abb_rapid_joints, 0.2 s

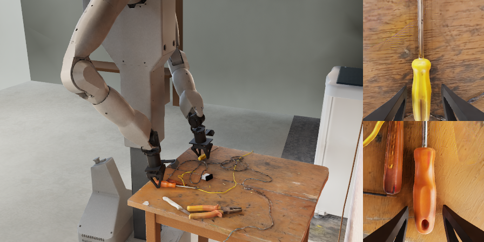R joints 7 -51 62 90 -73 -18 -33, 182 -273 14, 18 2 -98, 11 -99 0, 45. L joints 4 22 -62 -77 119 -40 -53, 295 57 16, 15 14 -98, 96 -26 11, 45. Torso joints -37. Base. Camera 778 -1748 886, -30 89 -34, 95 32 0
T_ROB_R: MoveAbsJ [6.8,-50.8,62.3,90.1,-73.4,-17.7,-32.8], vmax, fine, tool0;
T_ROB_R: g_MoveTo 44.8;
T_ROB_L: MoveAbsJ [4.3,21.8,-61.6,-77.2,118.9,-40.4,-53.1], vmax, fine, tool0;
T_ROB_L: g_MoveTo 44.7;
Set_torso [-36.6];
Set_base [0.0,0.0,0.0];

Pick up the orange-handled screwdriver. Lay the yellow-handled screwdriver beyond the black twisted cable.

T_ROB_R: MoveAbsJ [6.8,-50.8,62.3,90.6,-73.4,-17.7,-32.8], vmax, fine, tool0;
T_ROB_R: g_MoveTo 42.6;
T_ROB_L: g_MoveTo 42.6;
